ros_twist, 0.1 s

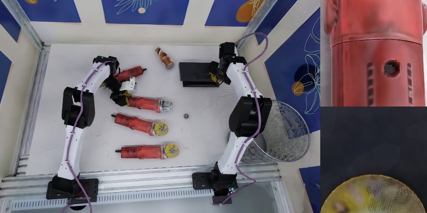R 499 -377 106, 35 -21 -91, -52 -85 0, 80. L 399 80 33, -34 -55 -76, -94 20 28, 50. Camera -18 23 925, 39 -10 -91, -6 -99 9

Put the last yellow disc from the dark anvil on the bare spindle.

right_twist: {linear: {x: 0.083, y: -0.007, z: 0.220}, angular: {x: -0.06, y: -0.81, z: -0.05}}
right_gripper: {position: 0.080}
left_twist: {linear: {x: 0.000, y: 0.000, z: 0.000}, angular: {x: 0.00, y: 0.00, z: 0.00}}
left_gripper: {position: 0.009}
